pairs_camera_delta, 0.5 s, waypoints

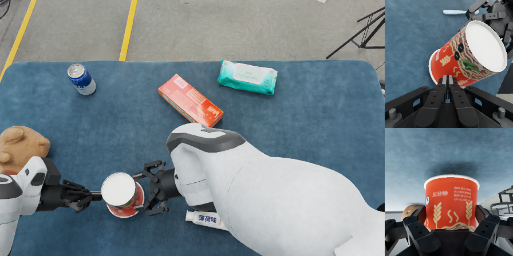R -154 179 762, -85 29 44, 11 91 -40, 76. L -266 187 749, 67 19 72, 63 36 -69, 1. Camera 859, 1 -39 -92

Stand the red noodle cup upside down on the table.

R: position x=-4 y=+4 z=+6 rotation rx=+2.1 ry=+1.1 rz=-1.3 grip=-1 | L: position x=+8 y=+8 z=+9 rotation rx=-0.8 ry=+1.4 rz=+0.5 grip=-1
